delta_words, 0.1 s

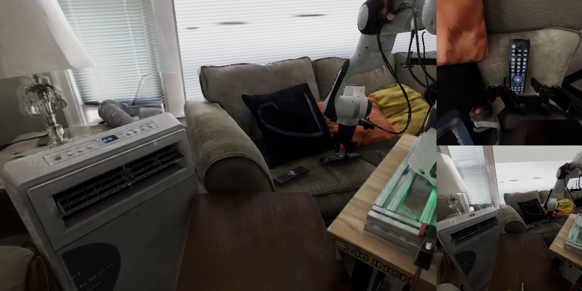R 584 610 1071, 0 100 0, 21 0 -98, 68. Camera 524, -2 44 90, 100 6 0

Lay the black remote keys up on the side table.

R down 10 away 3 tipaway 0 open 1
